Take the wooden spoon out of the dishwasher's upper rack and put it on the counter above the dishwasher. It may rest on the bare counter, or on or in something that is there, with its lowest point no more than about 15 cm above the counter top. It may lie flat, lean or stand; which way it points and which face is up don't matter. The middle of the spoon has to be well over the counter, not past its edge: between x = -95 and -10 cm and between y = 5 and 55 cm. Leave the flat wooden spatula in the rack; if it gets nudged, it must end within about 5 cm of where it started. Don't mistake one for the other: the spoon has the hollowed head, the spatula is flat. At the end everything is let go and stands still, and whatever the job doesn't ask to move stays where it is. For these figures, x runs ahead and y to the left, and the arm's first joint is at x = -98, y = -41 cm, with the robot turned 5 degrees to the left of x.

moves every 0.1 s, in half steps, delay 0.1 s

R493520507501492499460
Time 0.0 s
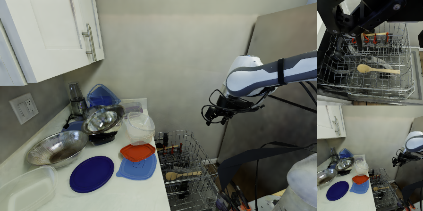C524 R574594396485598510404489473088e630502283

R488540516503484497460
R474578534503470494460
R465608547504458493461
R457640558505446488471
R452662567505438486480
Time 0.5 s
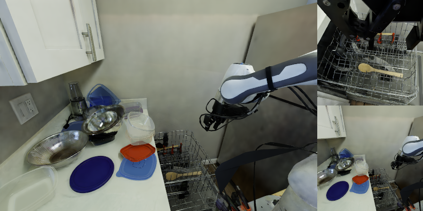C524 R571604400486598510409491459051e627499292

R451674571505434486490
R449678573504432484500
R449678578505432486500
R448678580505430486500
R448682580505430486500
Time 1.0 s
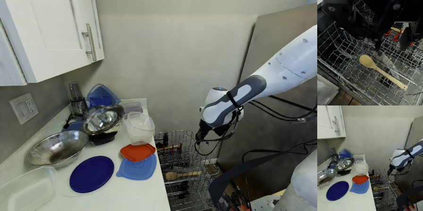C524 R563634409490599510432501427036e613497324

R449686578505430486500
R452688576507432487500
R456690574507432487500
R459694568508432488500
R462694565508432488500
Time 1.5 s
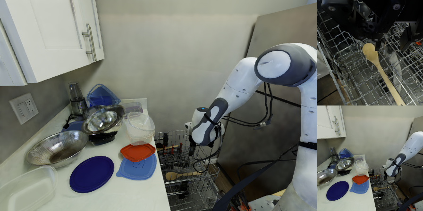C524 R555667418495599510469508405036e595512356

R467682557508436488500
R472670551509440490500
R479638543508450491500
R485612537508458494500
R489576533507468495500
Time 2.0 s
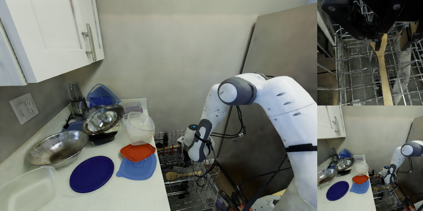C524 R551698423498599511505511401036e582535373

R490550529507476498500
R493526526507484498500
R492510523506490500500
R494502519504492498500
R495498517504494498500
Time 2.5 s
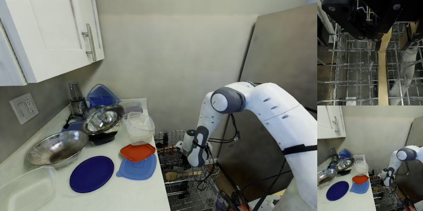C524 R550706425498599512515512402036e579544377

R498498514504494498500
R499500513
R499500510
R499502507
R499502504
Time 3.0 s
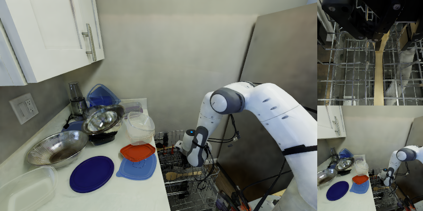C524 R550706427498599513518513402036e578545376

hold
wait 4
R504522501
R506546503
R506574503
R502590504
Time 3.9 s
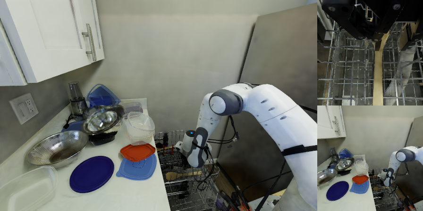C524 R551709427498599514518514403036e577548377

R499584504
R495576506
R493562507
R495550509
R495542509
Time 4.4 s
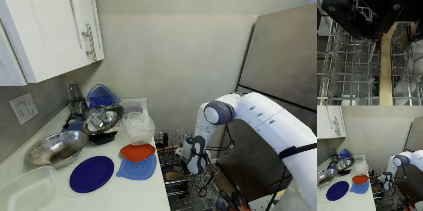C524 R551723426498599513520513403036e575560380

R496534507
R495528506
R496524504
R496522504
R497522503
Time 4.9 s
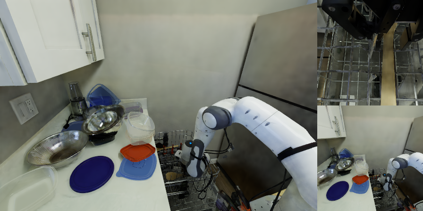C524 R551728427498599513520513403036e574566381

R497518503
R497516503
R497510503500506503500
R497506503500506503500
R497502503499506501500
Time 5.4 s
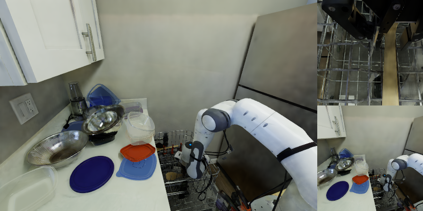C524 R551731427498599514520514403036e574568381

R499502501499506501500
R499500501499506501500
R500502500499506501500
R500502500499506501500
hold
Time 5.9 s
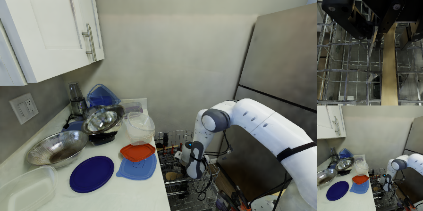C524 R551731427498599514520514403036e574569381

R499502499499504501464
R497502497500502500464
R497502497500502500467
R497502497500500500477
R497500497500500500481
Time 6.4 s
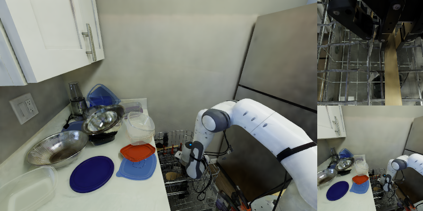C524 R551732428498599514517514403020e574569382

R499500499500500500481
R499500499500500500481
hold
R500488497
R500474497
R501444499
R501414499
R507370498
R512338492
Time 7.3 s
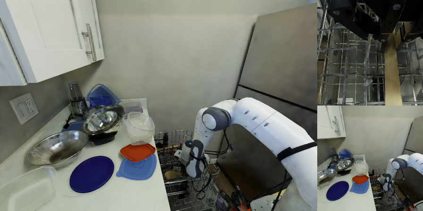C524 R549728429497599515517515403020e575565381

R517312475
R521294460496498496490
R528292428491496495490
R534296404490496493490
R542302386490496493490
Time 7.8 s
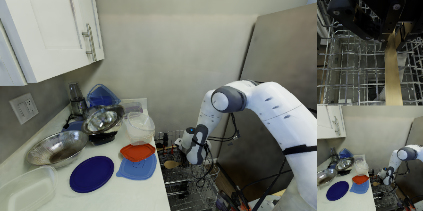C524 R548699428496599515516516402020e580540374

R547306378491496495490
R550310375491496495490
R552312376491496495490
R552312379493498496490
R549312382493498496490
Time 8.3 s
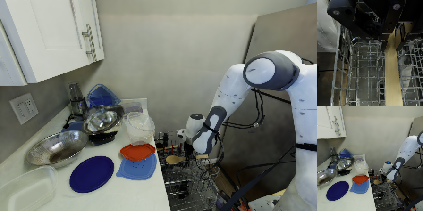C524 R550668411497599510516510402020e593512355

R545314384494494495490
R539316387497494494490
R530318391497494494490
R518320395498494496490
R496330393497494497490
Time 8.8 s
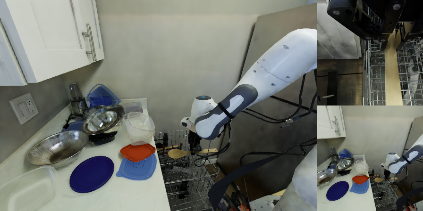C524 R550637393499600504516504401020e609497323

R476342391499494499490
R446372388499494499490
R418396389497498497490
R394428391
R380450394494502497490
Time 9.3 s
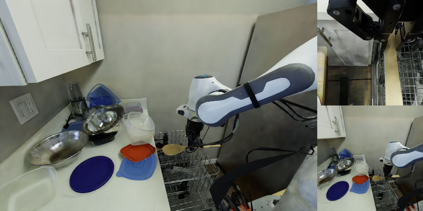C524 R539611373499600503519503402020e621496301

R369472401494502497490
R362488405493502496490
R355502410493502496490
R351510414493502496490
R348516420494502495490
